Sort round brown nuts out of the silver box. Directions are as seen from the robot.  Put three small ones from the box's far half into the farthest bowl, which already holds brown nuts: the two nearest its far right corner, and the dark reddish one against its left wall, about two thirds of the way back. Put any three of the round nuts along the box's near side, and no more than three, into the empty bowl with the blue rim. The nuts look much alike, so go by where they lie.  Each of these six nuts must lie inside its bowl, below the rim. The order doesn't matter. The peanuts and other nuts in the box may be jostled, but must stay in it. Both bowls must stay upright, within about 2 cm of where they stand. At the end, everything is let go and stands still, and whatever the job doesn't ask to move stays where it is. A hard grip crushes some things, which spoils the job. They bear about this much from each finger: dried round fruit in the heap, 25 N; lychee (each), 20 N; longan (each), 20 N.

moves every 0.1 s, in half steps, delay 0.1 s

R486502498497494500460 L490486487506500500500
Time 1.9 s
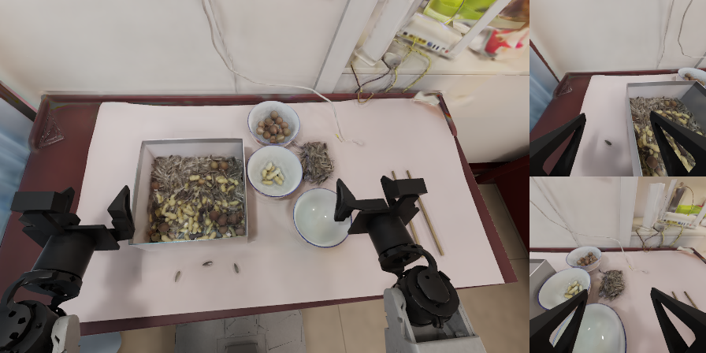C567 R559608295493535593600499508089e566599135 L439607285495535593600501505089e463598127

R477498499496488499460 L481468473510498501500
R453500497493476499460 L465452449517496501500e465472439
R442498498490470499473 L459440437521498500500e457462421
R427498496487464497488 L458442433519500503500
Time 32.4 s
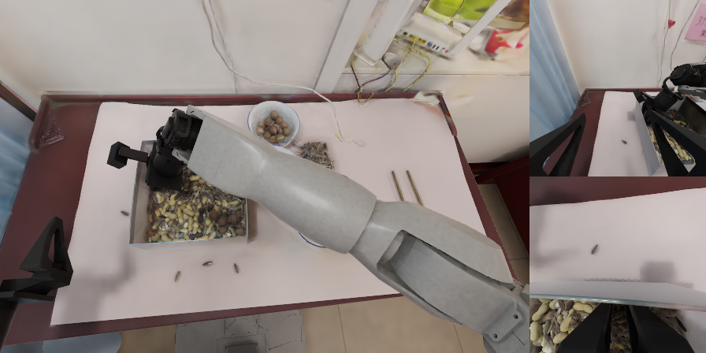C567 R449641300449585484491513599017e566583248 L426590267493514599600500507089e453587107

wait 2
R502500501501500498511
R504498501501502496511
R503498500503502497507
R504502498
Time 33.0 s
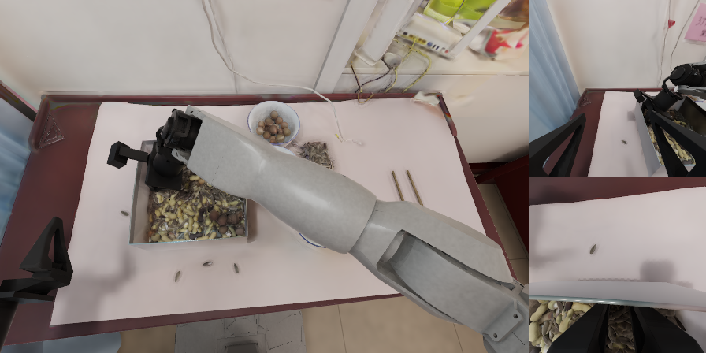C567 R449642300450585486493512599025e565582248 L426590267493514599600500507089e453587107

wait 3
R503500500498498499500
R503502500
R503506500
R503510497
R504512498
R504516498
R500500500
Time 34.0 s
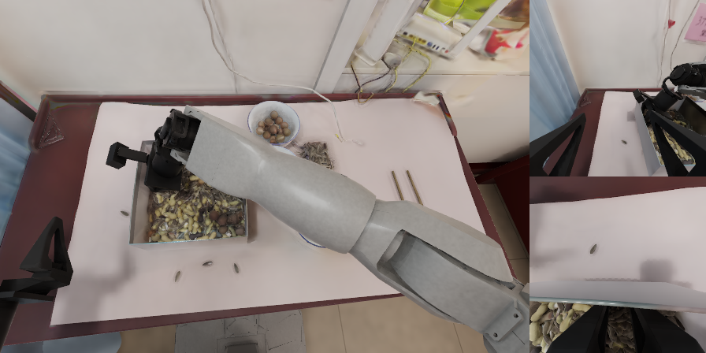C567 R449642300450586486492512599025e565582249 L426590267493514599600500507089e453587107

R500500500500500500500
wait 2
R503500503
R503500505498502499500
R504500508
R501500511
R502504510
R500506506
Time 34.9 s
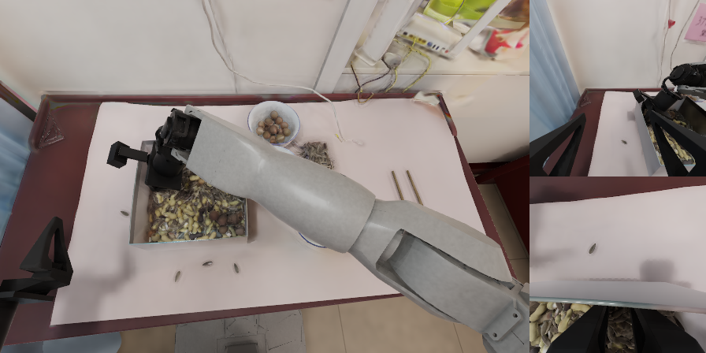C567 R449642301451586485493513599026e565582249 L426590267493514599600500507089e453587107

R500510503
R503512503
R503514503
R503516503
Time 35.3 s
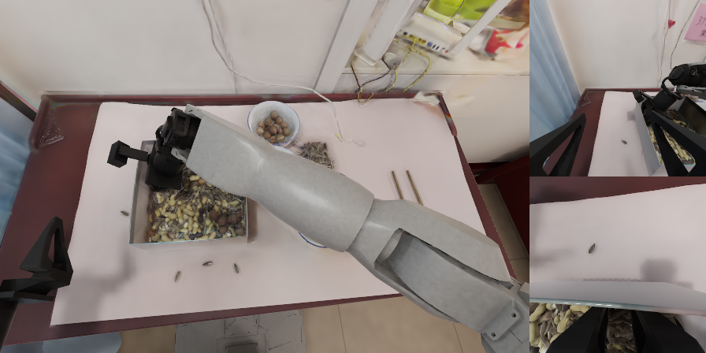C567 R449642301451586485492513599026e565582249 L426590267493514599600500507089e453587107

R500500500
R500500500500500500500
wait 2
R507484504
R516466506503500497500
R522458508
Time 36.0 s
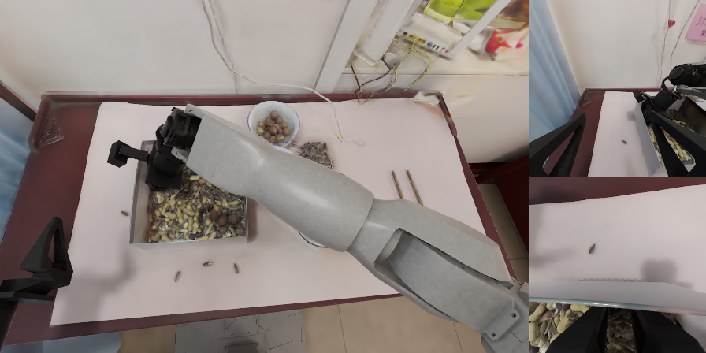C567 R449641300451586485492513599026e566582249 L426590267493514599600500507089e453587107

R530458515
R523476517
R514490512
R503496505
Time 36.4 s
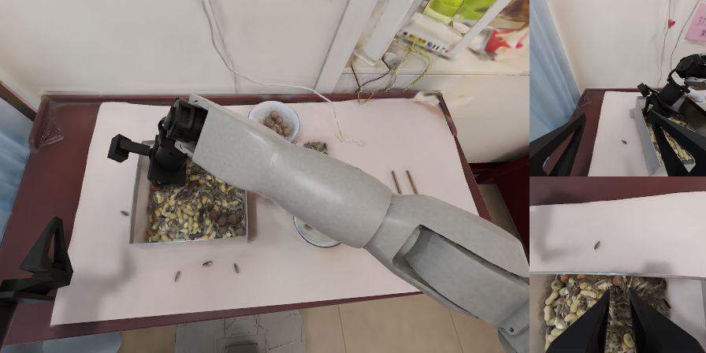C567 R453636301451586486492512599026e570580250 L426590267493514599600500507089e453587107

R502498504
R500496503
R499496502
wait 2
R494502498
R491506495
R490506497
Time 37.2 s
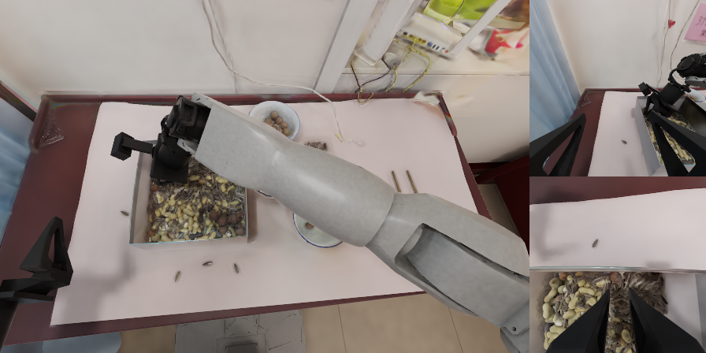C567 R453636302452586486492512599026e570580251 L426590267493514599600500507089e453587107

R490506497
R490510497499500502500
R490510497
R491510495
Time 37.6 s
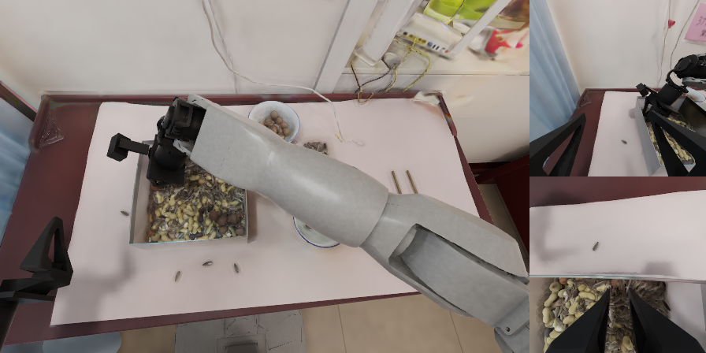C567 R451637301452586485492513599026e568581250 L426590267493514599600500507089e453587107

R488510495
R490508497
R493512496
R497514497
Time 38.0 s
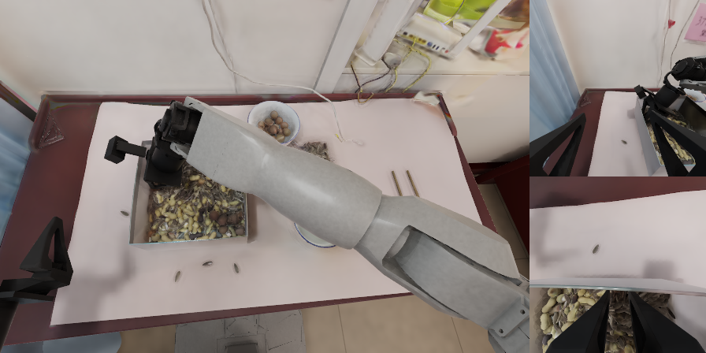C567 R449638301451586485492513599026e566581250 L426590267493514599600500507089e453587107

R500514500
R501514498
R501516498
R498514499
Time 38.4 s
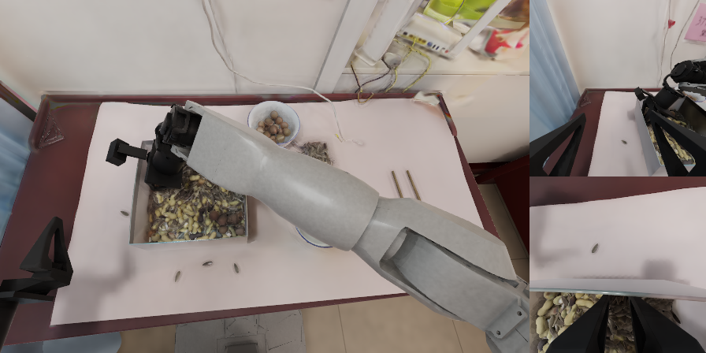C567 R449640300451586484492514599026e566582249 L426590267493514599600500507089e453587107

R500514497
R500516497
R498512499
R500500500
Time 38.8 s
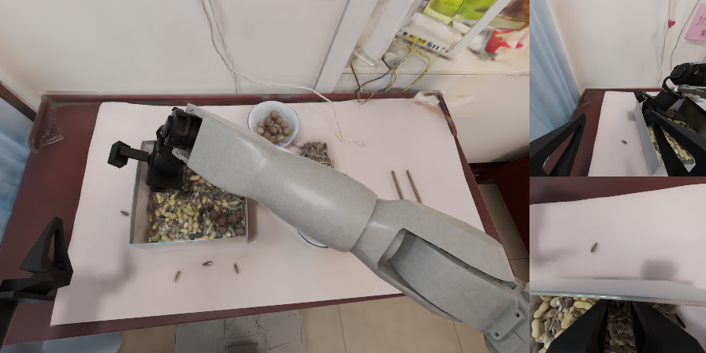C567 R449641300451586484492514599026e566582249 L426590267493514599600500507089e453587107

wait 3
R500504503
R499506504
R499508504
R496508505
R499508504
R497506503
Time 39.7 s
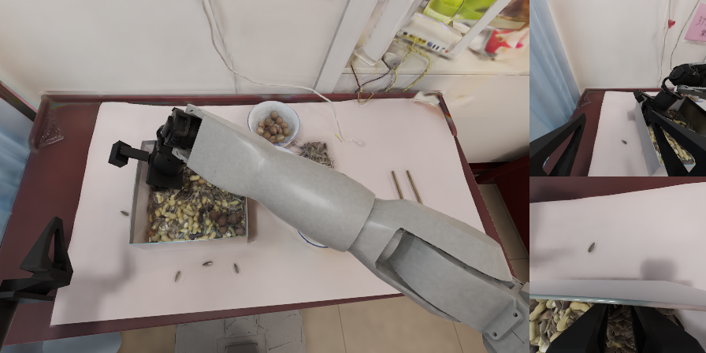C567 R449642301451586485493513599026e565582249 L426590267493514599600500507089e453587107

R499508504
R500508506
R500508506
R499508507
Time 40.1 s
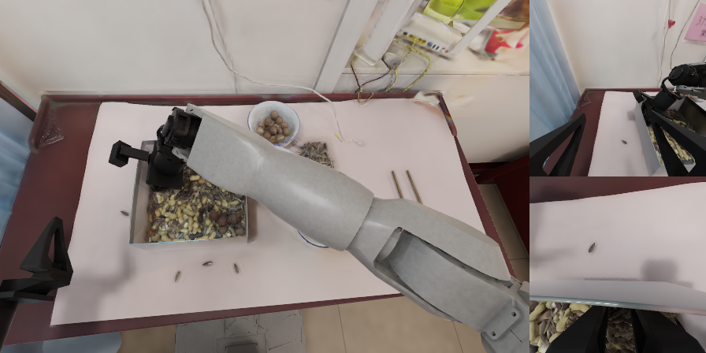C567 R449643301451585484492514599026e565582249 L426590267493514599600500507089e453587107

R499506507
R500506506
R500504506
R500504506
R500506506
R500506506
R500504506
R500506506
R500506506
R500506506
R500500500500500500500
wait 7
R502500501
R504500501
R504502501
R503504500
R500506500
R500506500
R501508498
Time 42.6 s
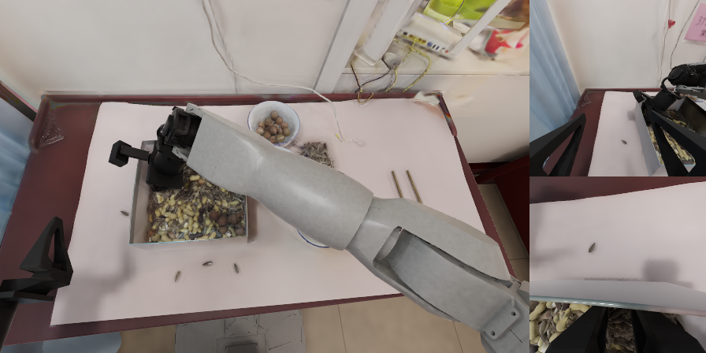C567 R449643301451585483492515599026e564582249 L426590267493514599600500507089e453587107

R503510500
R503512500
R503514500
R500500500
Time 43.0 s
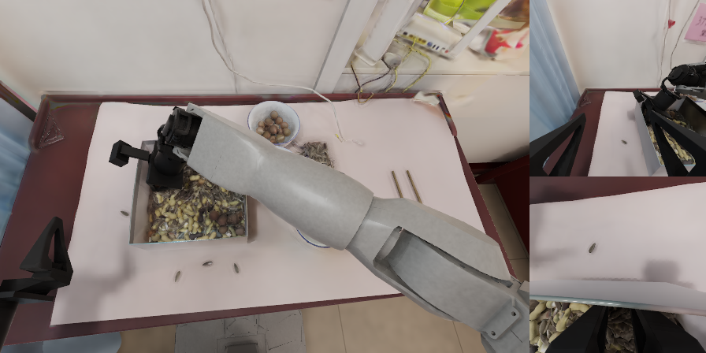C567 R449643301450585483491515599026e564582249 L426590267493514599600500507089e453587107

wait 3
R500502500500500500495
R500504500500500500495
R500504500500500500494
R500504503502500501494
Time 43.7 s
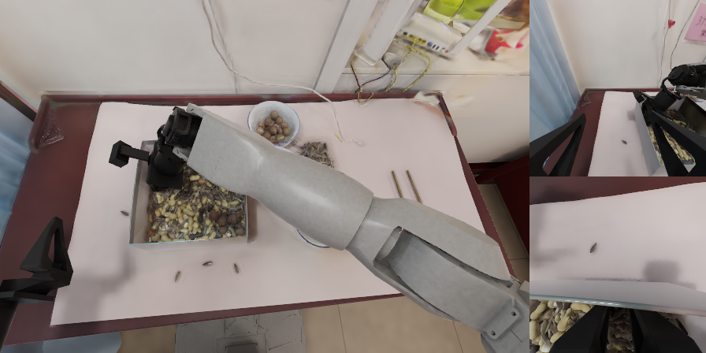C567 R449643300450585482491516598023e564582249 L426590267493514599600500507089e453587107

R500504503502500501494
R500504506503502500495
R500504506
R501506508
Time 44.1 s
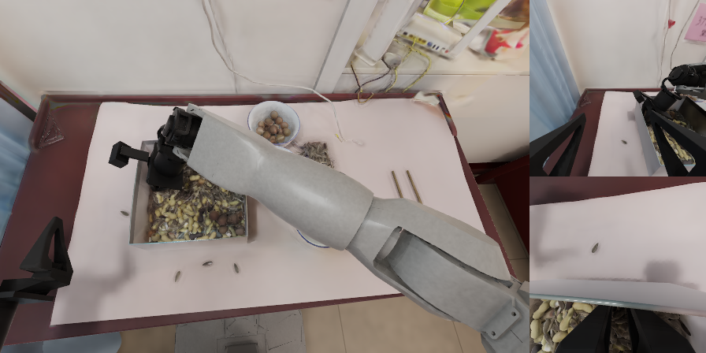C567 R449643300450585481491516598017e565582249 L426590267493514599600500507089e453587107

R499506507
R499504507
R500502506
R500500506
R500496506
R502492504
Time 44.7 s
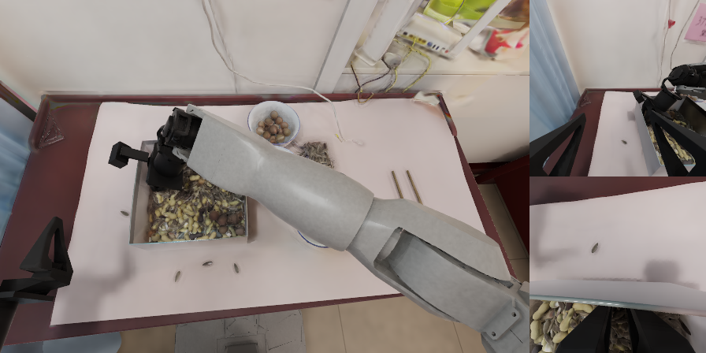C567 R449643300451585482491516598017e565582249 L426590267493514599600500507089e453587107

R503490505
R503488505
R502490501
R500492500
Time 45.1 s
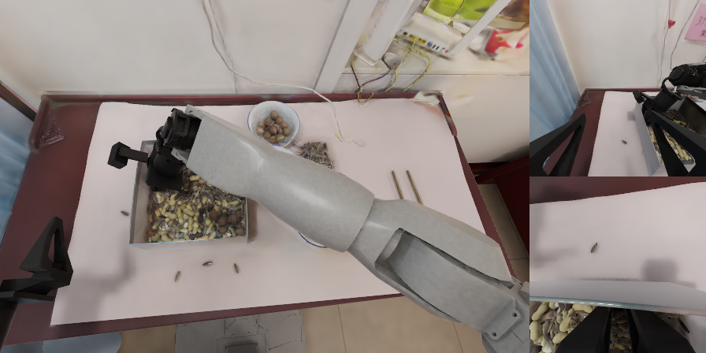C567 R449642300451586483492514599017e565582249 L426590267493514599600500507089e453587107

R498494499
R498494499
R498494499
R500494500
R501496498
R500496500
R497496500
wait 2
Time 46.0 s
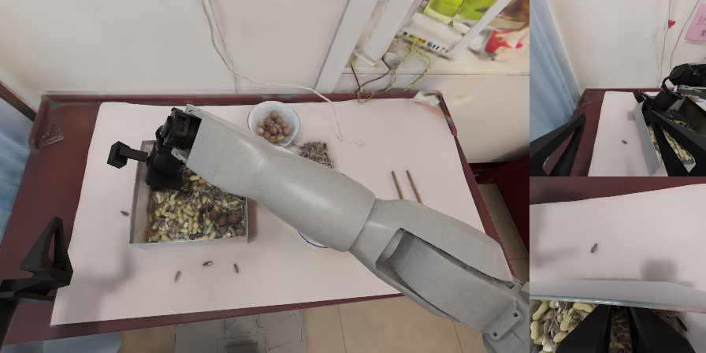C567 R449642300451586484492514599017e566581249 L426590267493514599600500507089e453587107

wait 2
R509478505500498500500
R519456511500496500500
R545430528504494495500
R569420545506492492500
R588414557509492492500
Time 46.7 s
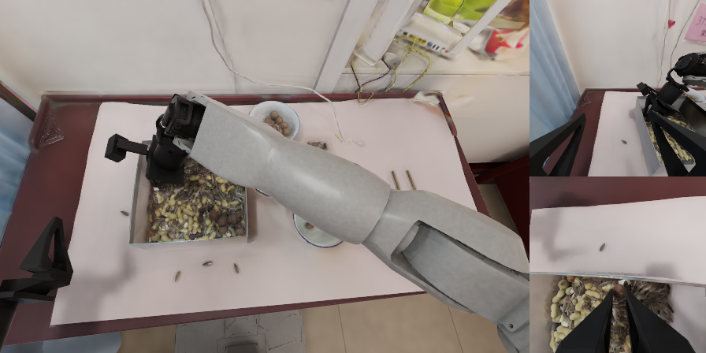C567 R455630301452586480486515598017e572576254 L426590267493514599600500507089e453587107

R595414562511492491500
R602430563512488489500
R605440565513486488500
R611460570514482486500
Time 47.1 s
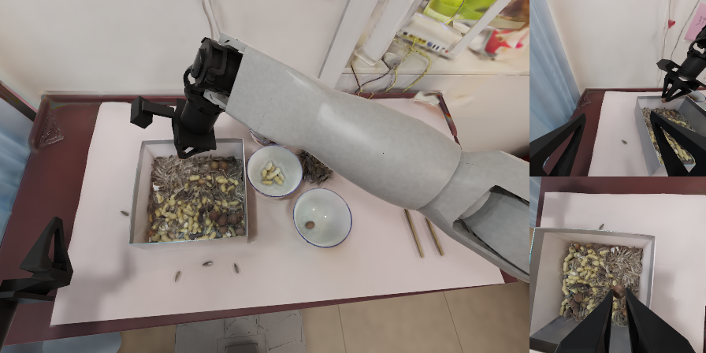C567 R471616311458589481479511597017e583566261 L426590267493514599600500507089e453587107

R616474577517482486500
R616494580517482486500
R616508580517482486500
R602532568514484486500
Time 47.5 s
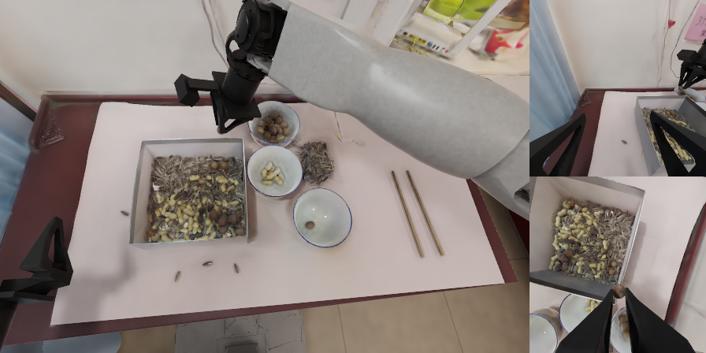C567 R491612324468594486465503594017e593555265 L426590267493514599600500507089e453587107

R588548557512486489500
R569568543509488492500e503516490
R554580532509490492500e495526488
R537590518505492494500
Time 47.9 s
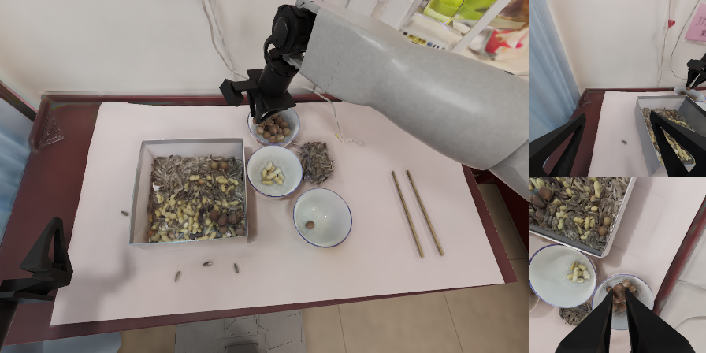C567 R509621336476597491456497590017e597553264 L426590267493514599600500507089e453587107

R528592510504492495500
R518572510504496495500
R516554509503498497500
R508526506
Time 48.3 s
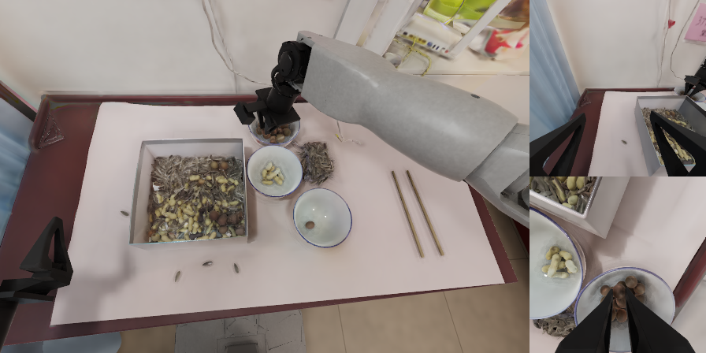C567 R515639338479597492451497587017e595558262 L426590267493514599600500507089e453587107

R502510504
R500500506
R499498504
R497498503
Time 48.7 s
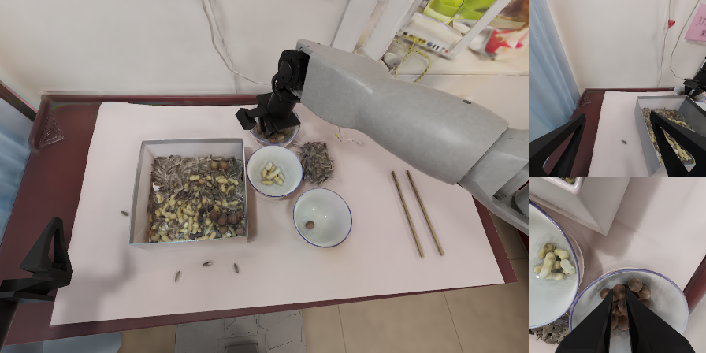C567 R515640338480598492451497587017e594559262 L426590267493514599600500507089e453587107

hold
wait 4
R502500501500500500514
R502498501500500500514
R494478495503494497509
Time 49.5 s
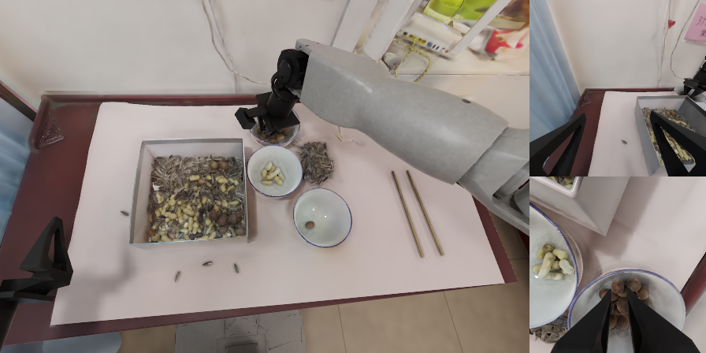C567 R515640338480598492451496587029e594558263 L426590267493514599600500507089e453587107

R488458490502488494500
R473424485505480491500
R470404485508476488500
R458392478512468486500
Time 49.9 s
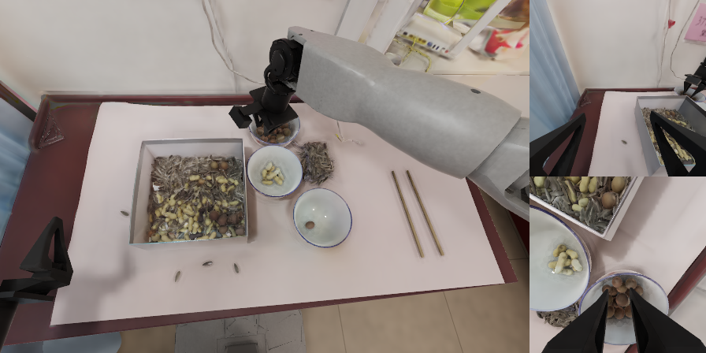C567 R511628335487599493440497580029e595553265 L426590267493514599600500507089e453587107

R454394474514464486500
R448418469516460485500
R446442465516460485500
R441468458516460485500
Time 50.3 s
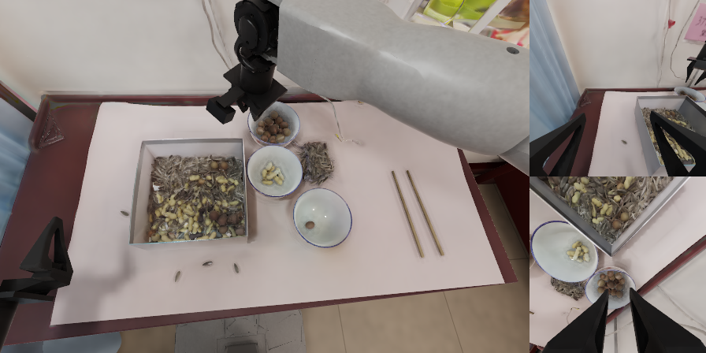C567 R502610332498600503422496562029e593545270 L426590267493514599600500507089e453587107

R437482454516458487500
R437494457518456489500
R441504458518458489500
R449522462519460490500
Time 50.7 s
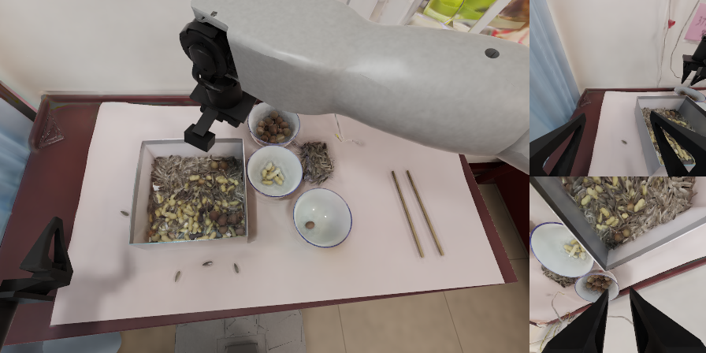C567 R492609324504599514408498540029e589542273 L426590267493514599600500507089e453587107

R448532466519458493500
R461554472518460494500
R471572478518462494500e489558475
R487584484514470496500e497576463
